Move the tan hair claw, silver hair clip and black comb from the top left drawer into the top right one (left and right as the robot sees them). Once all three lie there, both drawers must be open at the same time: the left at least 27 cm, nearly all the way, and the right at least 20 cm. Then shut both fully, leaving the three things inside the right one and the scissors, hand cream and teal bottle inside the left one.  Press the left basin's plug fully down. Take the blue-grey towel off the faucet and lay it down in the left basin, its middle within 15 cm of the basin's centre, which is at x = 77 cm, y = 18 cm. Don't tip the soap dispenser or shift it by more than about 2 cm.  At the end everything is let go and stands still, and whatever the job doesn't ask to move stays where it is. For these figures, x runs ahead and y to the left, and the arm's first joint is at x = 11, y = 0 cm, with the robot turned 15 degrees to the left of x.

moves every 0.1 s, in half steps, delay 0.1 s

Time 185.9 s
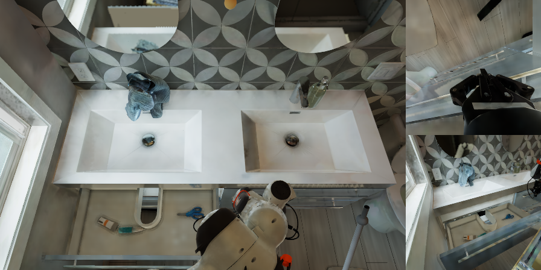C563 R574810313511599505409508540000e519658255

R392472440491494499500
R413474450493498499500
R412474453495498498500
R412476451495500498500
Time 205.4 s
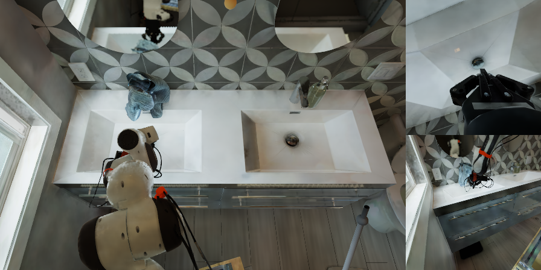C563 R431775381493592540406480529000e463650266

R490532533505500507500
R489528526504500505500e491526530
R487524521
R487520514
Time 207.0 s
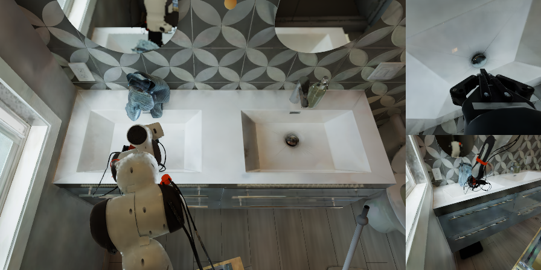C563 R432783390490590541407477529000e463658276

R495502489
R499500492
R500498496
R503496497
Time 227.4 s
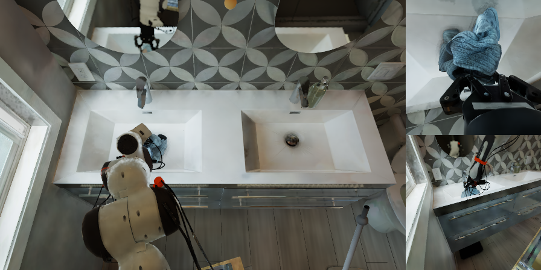C563 R419779385484587547401484495053e460656273

R492532512
R492530512
R494530511501504502490
R494528511
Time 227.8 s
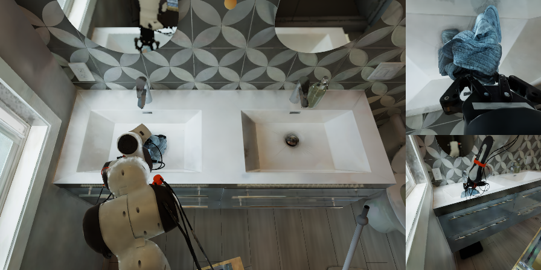C563 R419783386484587546401485495053e459658275

R494528511
R494524511
R496518510
R495512509
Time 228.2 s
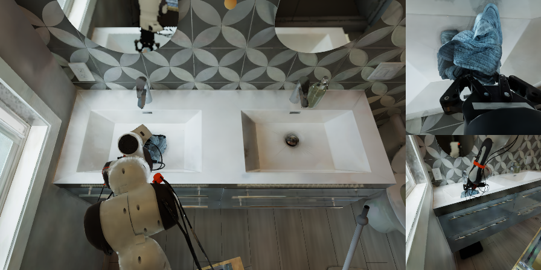C563 R419785386484588545401485496053e459660276

R495510509
R496508506
R496508506
R496508506
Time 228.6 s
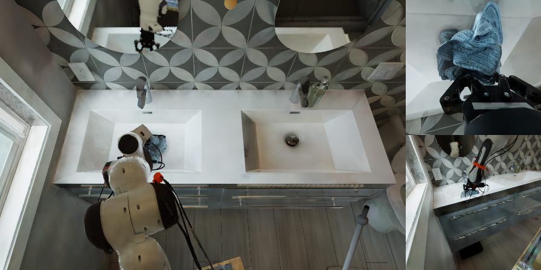C563 R418785387484587546401484496053e459660277

R498508505
R497504503
hold
hold
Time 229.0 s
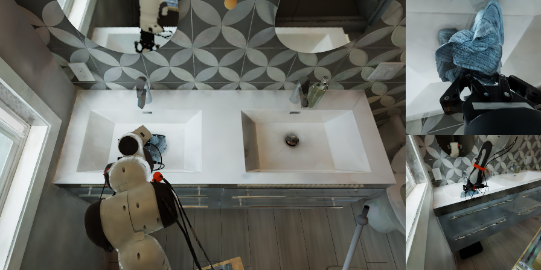C563 R418787387484587547401484497053e458661277

hold
hold
hold
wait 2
R501498497499500498530
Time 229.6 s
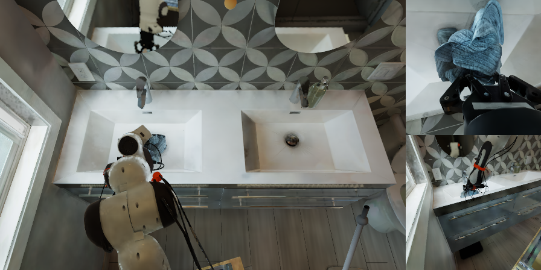C563 R418786387484587547401484497053e458661277

R501498497499500498530
R501498497499500498530
R501498497499500498522
R501500497497500499513
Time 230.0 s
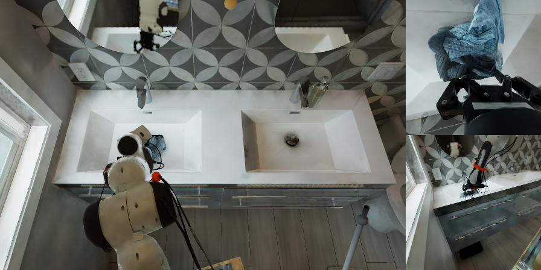C563 R418786387485587547401484496079e458661277

hold
hold
R503500497
hold
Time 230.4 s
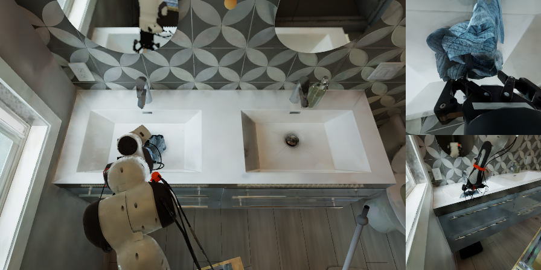C563 R418786387485587547401485497083e458661277

hold
hold
hold
hold
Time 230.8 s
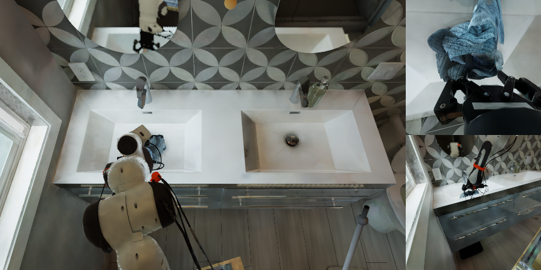C563 R418786387485587546401485497083e458661277

R503480488
R506460478
R512428456
R516402436
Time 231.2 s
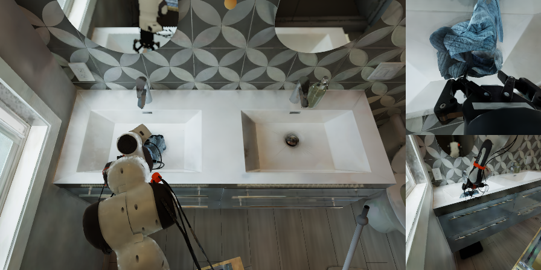C563 R419782387485587547401485497083e459658274

R523382421
R526374413
R528372408
R529376405
